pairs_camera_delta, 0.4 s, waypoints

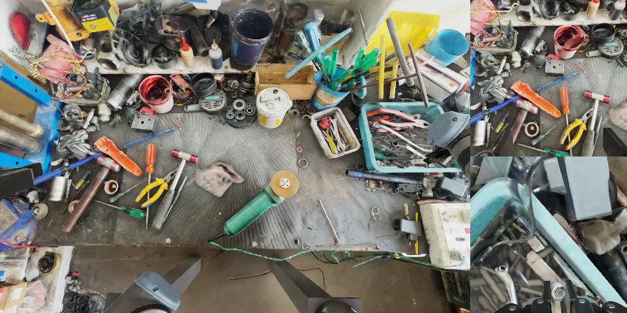R 642 7 750, 1 36 93, -65 71 -27, 17. L -368 19 380, 3 -22 97, 100 1 -3, 88. Camera 795, -1 -28 -96

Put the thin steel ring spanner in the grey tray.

R: position x=-151 y=-40 z=-11 rotation rx=+12.5 ry=+3.9 rz=+21.1 grip=-17
